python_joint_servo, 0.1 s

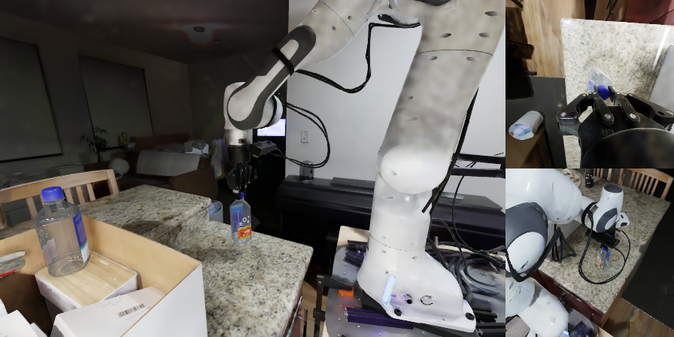R joints -7 -12 3 -147 3 136 -5, 434 -25 228, -1 1 -100, -2 100 1, 30. Camera 108 537 478, 43 -87 -24, -90 -44 -2
arm.servo_j([-0.123, -0.205, 0.058, -2.560, 0.045, 2.368, -0.095])
arm.gripper.move(0.030)

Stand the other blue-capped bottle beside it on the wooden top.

arm.servo_j([-0.090, -0.313, 0.116, -2.450, 0.057, 2.176, 0.011])
arm.gripper.move(0.000)
